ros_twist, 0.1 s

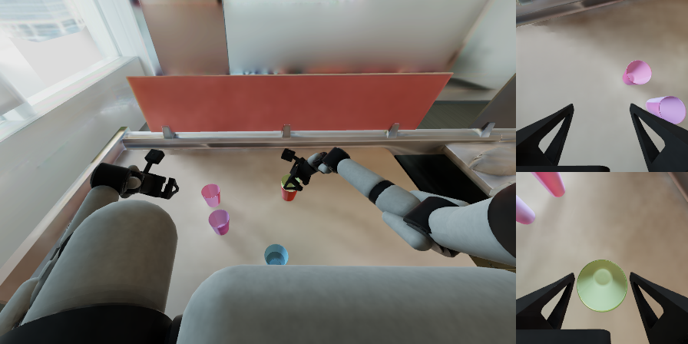R 597 -60 113, 19 54 -82, 93 -37 -3, 88. L 499 394 183, 55 -15 -82, -26 -97 0, 89. Base. Camera 62 59 706, 70 1 -72, 1 -100 -1

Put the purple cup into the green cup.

right_twist: {linear: {x: -0.026, y: 0.041, z: 0.084}, angular: {x: 0.05, y: 0.02, z: 0.02}}
right_gripper: {position: 0.090}
left_twist: {linear: {x: 0.000, y: 0.000, z: 0.000}, angular: {x: 0.00, y: 0.00, z: 0.00}}
left_gripper: {position: 0.089}
cmd_vel: {linear: {x: 0.000, y: 0.000}, angular: {z: 0.00}}
